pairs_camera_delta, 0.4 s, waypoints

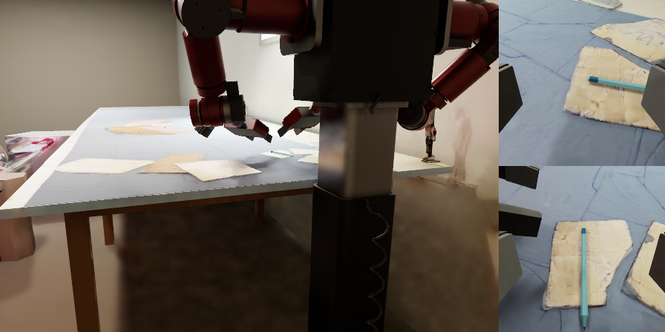R 158 -136 1444, -51 44 74, 78 -13 62, 78. L 44 -115 1484, 55 31 77, 78 13 -61, 78. Camera 273, 0 -98 -21

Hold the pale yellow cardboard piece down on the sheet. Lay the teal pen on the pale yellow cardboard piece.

done
